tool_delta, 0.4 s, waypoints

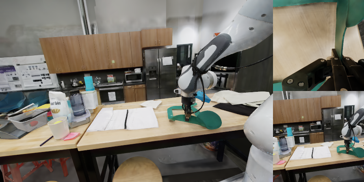R 297 367 573, 0 100 1, -34 1 -94, 3. Camera 411, -2 25 97, 100 9 0

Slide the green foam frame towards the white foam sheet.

R500499501500500500497
